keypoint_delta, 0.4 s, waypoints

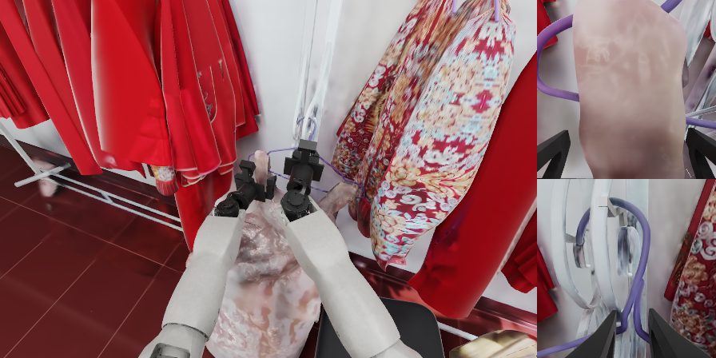R 121 474 603, 24 -13 96, 97 4 -23, 24. L -8 637 646, 45 15 88, 89 -16 -43, 89. Base. Camera 1476, 1 71 71, 100 -2 0

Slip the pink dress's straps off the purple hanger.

R501498502522501494475499506 L498500500479504510521496490 B500500499
